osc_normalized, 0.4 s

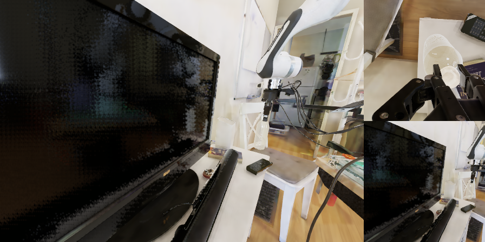R 508 234 238, 2 1 -100, -94 35 -1, 28. Camera -347 527 403, 94 22 -24, 24 -97 3

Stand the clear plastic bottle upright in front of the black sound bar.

[-0.279, 0.141, 0.017, -0.004, 0.006, -0.007, 0.99]
